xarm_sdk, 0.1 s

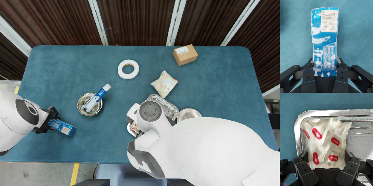R 333 -46 30, 0 0 -100, 80 -60 0, 73. L 357 412 31, -6 -16 -98, -92 40 -1, 38. Camera 199 -19 834, 37 1 -93, 0 -100 -1
right.set_servo_cartesian([332.6, -45.7, 29.9, 179.9, -0.3, 53.1])
right.set_gripper_position(728)
left.set_servo_cartesian([357.1, 412.4, 31.0, -179.6, -10.1, -113.8])
left.set_gripper_position(381)

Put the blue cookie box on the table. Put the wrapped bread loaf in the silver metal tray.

right.set_servo_cartesian([332.4, -46.0, 30.1, 179.9, -0.3, 53.0])
right.set_gripper_position(739)
left.set_servo_cartesian([357.2, 412.5, 31.2, -179.5, -10.1, -113.8])
left.set_gripper_position(78)
